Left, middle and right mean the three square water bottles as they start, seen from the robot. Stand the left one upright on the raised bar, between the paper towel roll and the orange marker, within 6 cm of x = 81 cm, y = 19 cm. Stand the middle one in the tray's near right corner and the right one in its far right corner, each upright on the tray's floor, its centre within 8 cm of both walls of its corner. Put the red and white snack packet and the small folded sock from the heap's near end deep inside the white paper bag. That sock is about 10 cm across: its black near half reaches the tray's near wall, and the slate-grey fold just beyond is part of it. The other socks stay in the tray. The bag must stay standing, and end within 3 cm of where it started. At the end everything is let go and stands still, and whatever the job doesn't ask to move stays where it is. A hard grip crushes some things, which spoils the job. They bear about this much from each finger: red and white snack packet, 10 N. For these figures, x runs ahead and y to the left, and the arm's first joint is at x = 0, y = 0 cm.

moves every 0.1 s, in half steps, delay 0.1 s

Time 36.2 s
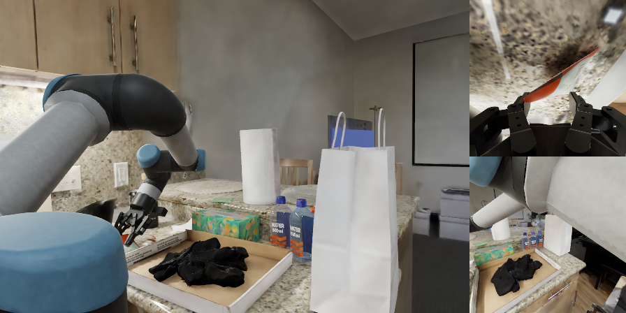C504 R408582474465573441586500449057

R500500500500500500522
R500498500500500500510
hold
hold
hold
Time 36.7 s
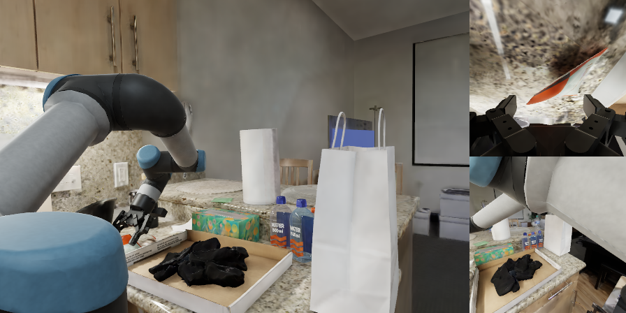C504 R408582474465573441586500449085

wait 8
R508502494500496500493
R514504490500490500493
R512502489500492500493
R511502491500492500492
R512504489500492500493
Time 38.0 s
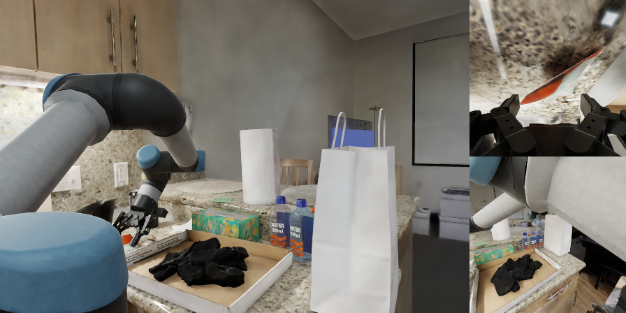C504 R410583473468573440588500453078

R514504490500490500493
R511508493500492500500
R508512496
R506514495
R503510497
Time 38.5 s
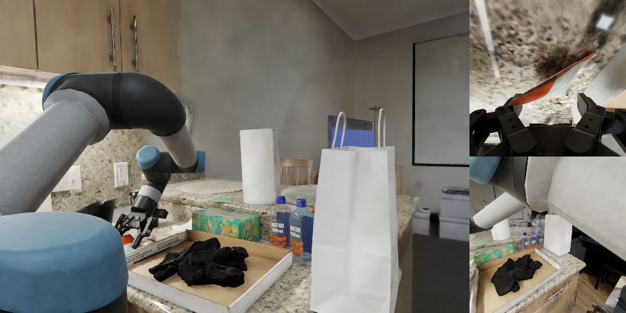C504 R412584471471573439591500458070

R503506499
R499504502
R495504503
R492504504
R492506504
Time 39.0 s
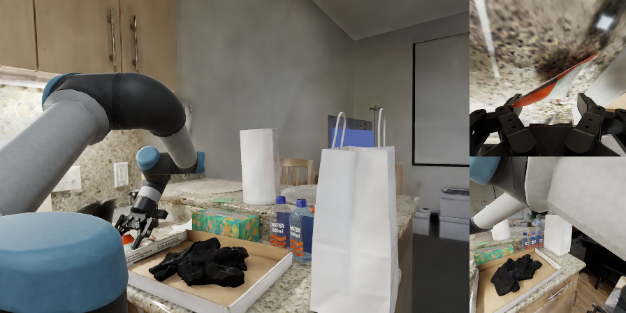C504 R412584471471573439591500458070

R492506504
R495506503
R495506503
R496506501
R493506502
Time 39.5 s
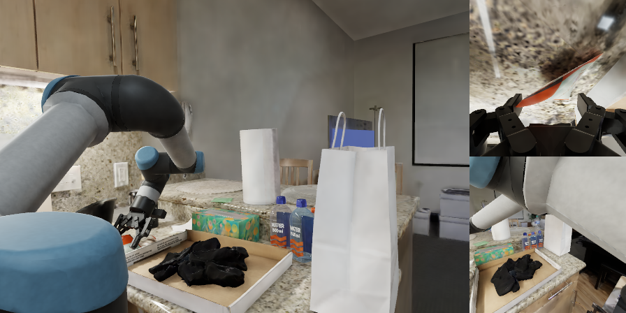C504 R410584472471574439591500458070

R493506502
R493506502
R496508501
R496508501
R495508503
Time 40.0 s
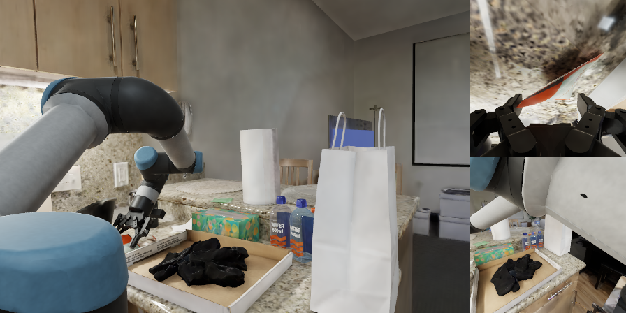C504 R409584473471574439591500458070

R494506500
R496506499
R498506499
R501506498498498499515
R503506497498498499515
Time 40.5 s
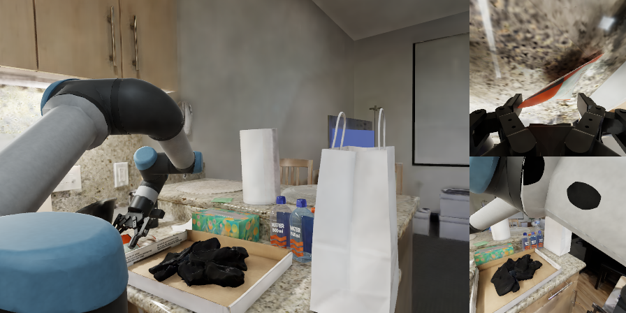C504 R409584473471573439591500458071

R504504495498498499514
R503502497
hold
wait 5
R506506500500494500500
R513512498500488500500
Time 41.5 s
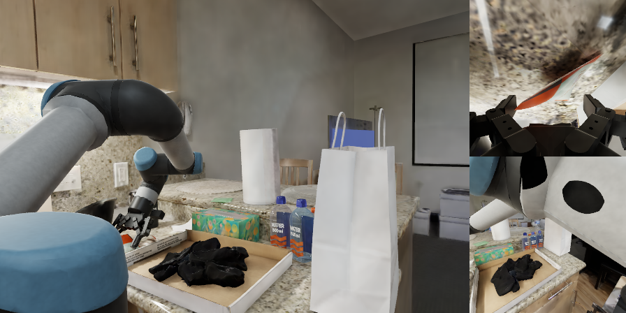C504 R409585473472573438591500459085

R513520498500488500500
R507526498500492500500
R500526500
R497522501
R497514501
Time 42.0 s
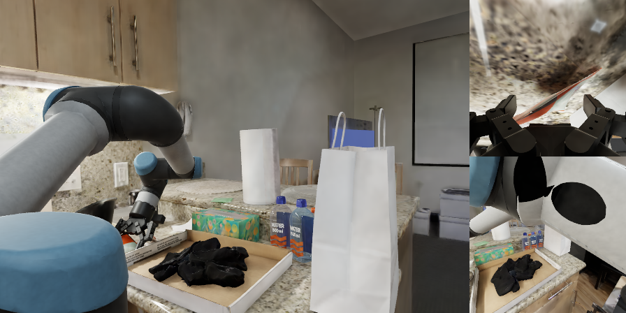C504 R411589472476573436594500465085

R497508501
R497502501500498500490
R497502501500498500490
R497502501500500500491
hold
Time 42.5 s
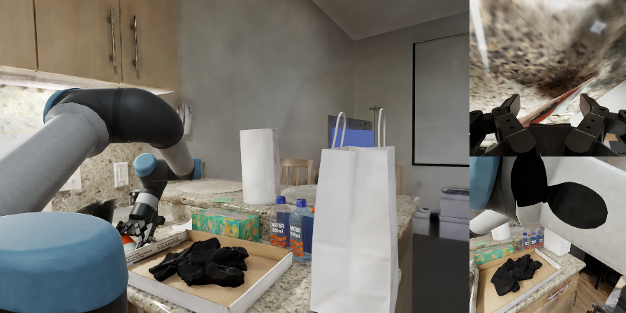C504 R411590472477573436594500465076

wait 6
R500478500
R501456503
R508424502
R511408506
R513408504
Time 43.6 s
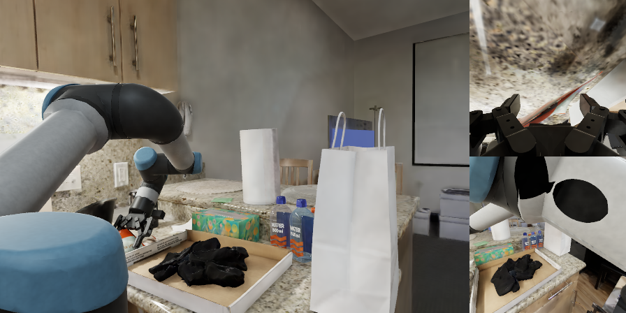C504 R411583472476572435594499465076

R513420506
R510452503
R505474504
R503488503
R503488503
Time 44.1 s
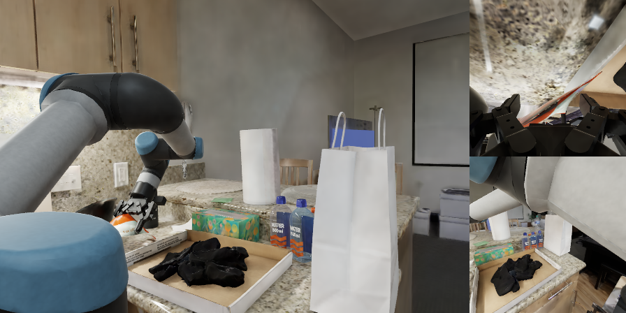C504 R413572473476572435594499465076

R503488503
R503488503
R501492503
R502496501
hold
hold
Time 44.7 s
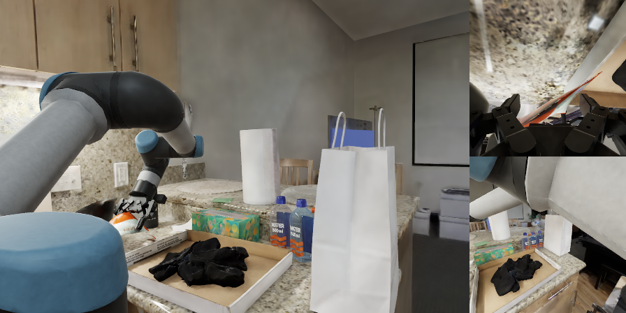C504 R413571473476573436594499465076

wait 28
R497512501
R496524501
R496522499
R495524496
R492530498
R492536498
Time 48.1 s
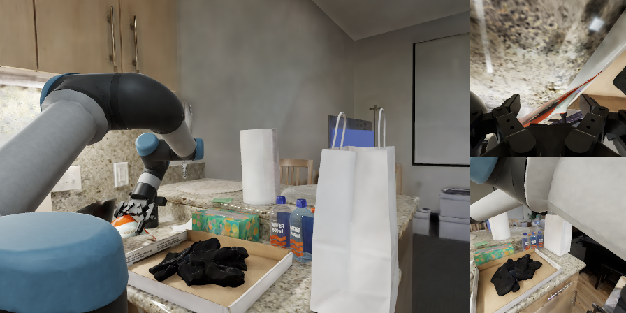C504 R413573473476573436594500465076

R492536498
R493528496
R492528498
R491528495
R491530495
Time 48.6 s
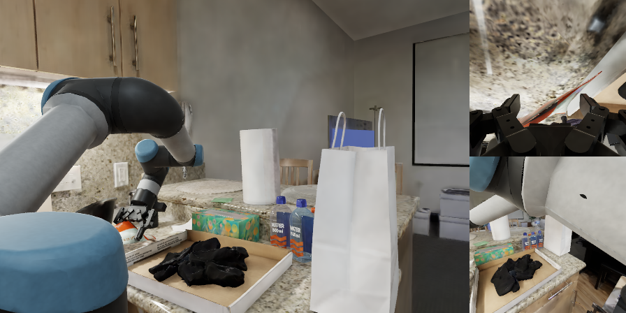C504 R413579473476573436594500465076

R493522496
R494520498
R493522496
R493524496
R493522496
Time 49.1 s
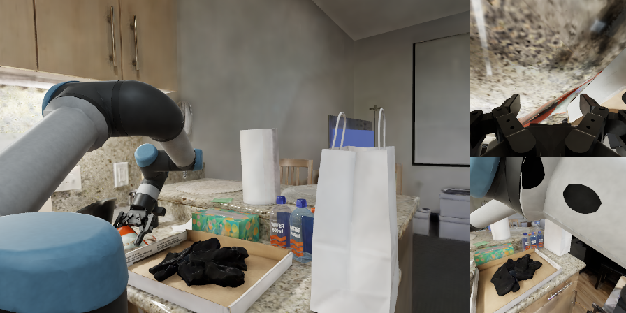C504 R412582473476573436594500465076

R494518498
R495518496
R495518496
R493518496
R493518496
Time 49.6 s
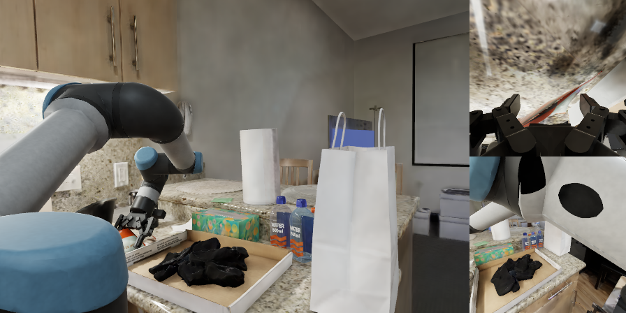C504 R412585473476573436594500465076

R495518496
R495516496
R495516496
R495514496
R495514496
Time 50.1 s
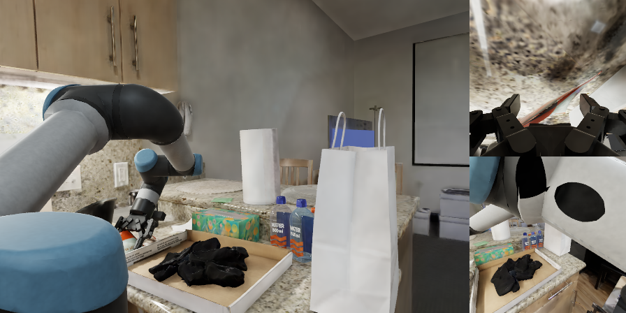C504 R411587473476573436594500465076

R495514496
R495516496
R497512497
R497510497
R497510497
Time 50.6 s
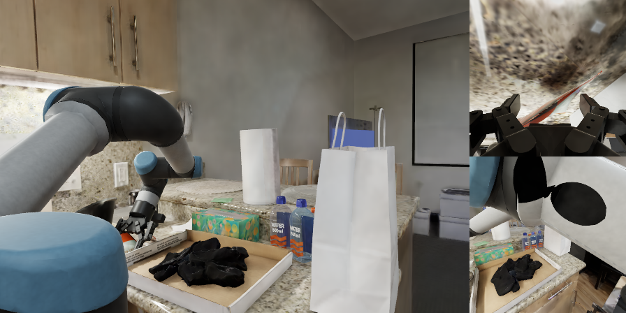C504 R411588473476573436594500465076

R497510497
R497510497
R497510497
R497508497
R497508497
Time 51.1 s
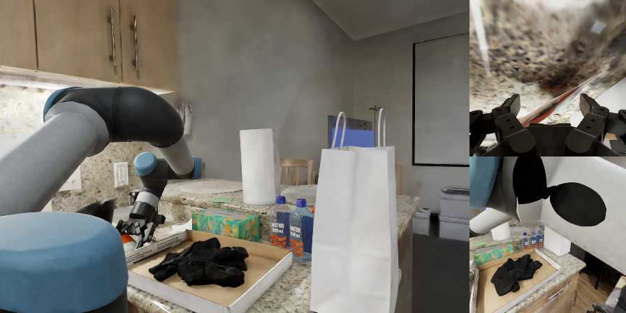C504 R411589473476573436594500465076

R497506497500500500509
R498506499500500500509
R498502499500500500509
hold
hold
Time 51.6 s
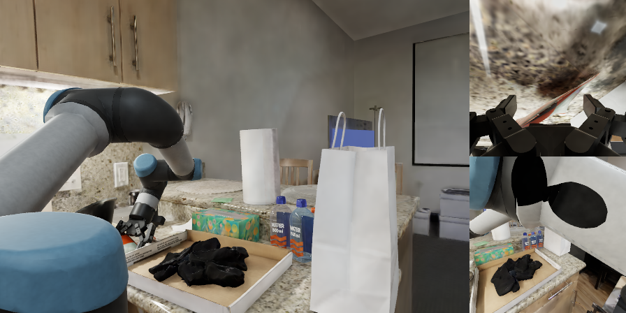C504 R411590472476573436594500465085

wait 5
R500500500500500500494
R500500500500500500494
R500500500500500500494
hold
hold
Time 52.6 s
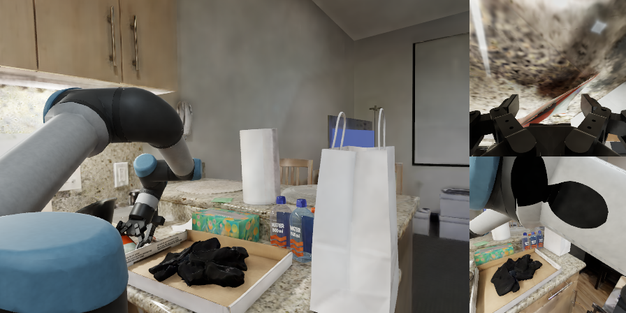C504 R411590472476573436594500465079

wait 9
R502484501
R503468503
R505452504
R507446504
R510434503
R513424504
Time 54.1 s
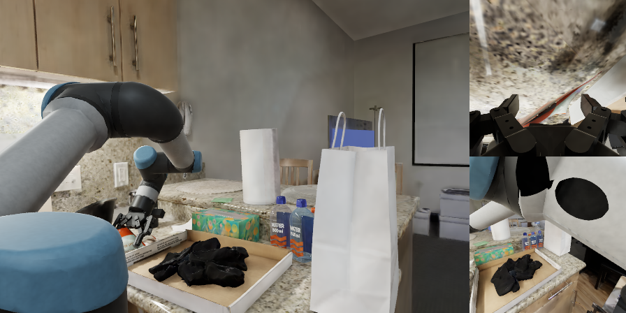C504 R411582472476573436594499465079

R513432504
R513444504
R508470502
R505484504
R503496503
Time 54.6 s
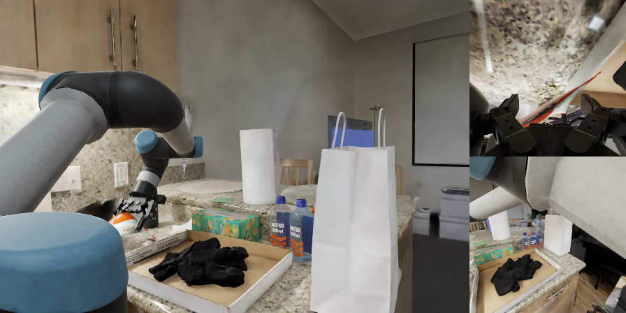C504 R413571473476573436594499465079

R503496503
R504498501
R504498501
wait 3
R521484492502504494500
R541470484502510488500
R572450472502518480500
R587440464503524476500
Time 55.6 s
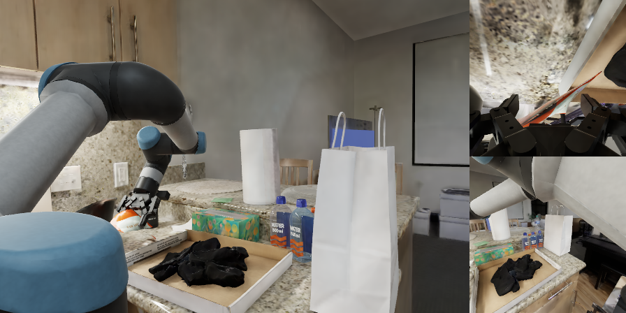C504 R418567471477575437592495461079

R599432460507528473500
R599432458507528473500
R601432459507528473500
R601432459505530472500
R601432459507530473500
